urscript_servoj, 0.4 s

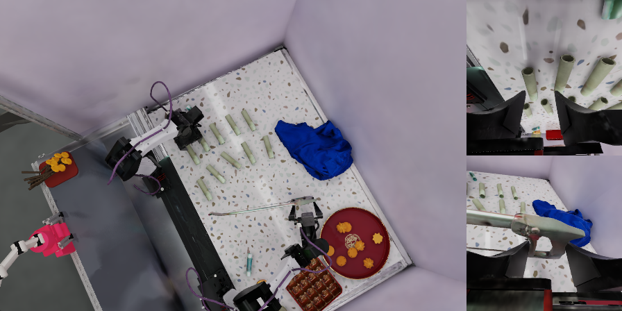R joints 2 107 61 33 -60 -26, 464 -145 173, 45 89 -11, 88 -41 25, 72. L joints 12 81 49 -58 -1 -77, 213 314 56, -1 1 -100, 100 -1 -1, 58. Camera 219 -13 1434, 9 13 -99, 84 -54 0
servoj([0.0422, 1.8632, 1.0665, 0.5762, -1.0519, -0.4500]) # right
rq_move(50) # right
servoj([0.2092, 1.4151, 0.8487, -1.0082, -0.0104, -1.3520]) # left
rq_move(88) # left

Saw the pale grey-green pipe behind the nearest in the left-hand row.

rq_move(168) # right
servoj([0.2324, 1.5998, 1.0284, -0.9938, -0.0105, -1.3083]) # left
